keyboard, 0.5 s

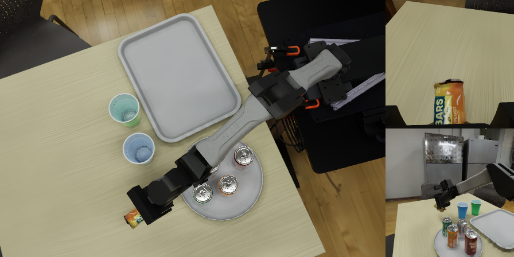R -135 1003 29, -67 58 -46, -58 -1 82, 35. Camera 1104, -1 97 25, 100 1 0

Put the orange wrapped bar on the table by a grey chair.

> f48 x11
